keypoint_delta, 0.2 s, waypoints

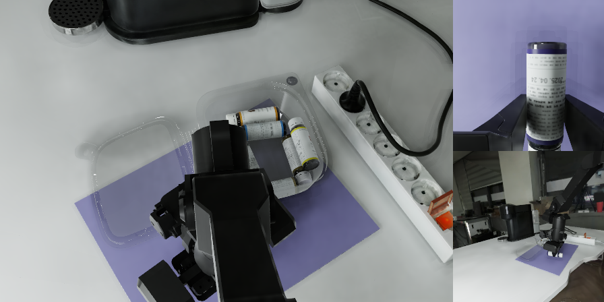R -14 713 264, -10 99 13, 78 0 62, 21. Camera 749, 0 85 52, 100 0 0

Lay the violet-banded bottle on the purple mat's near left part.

R501506500504499503495499495
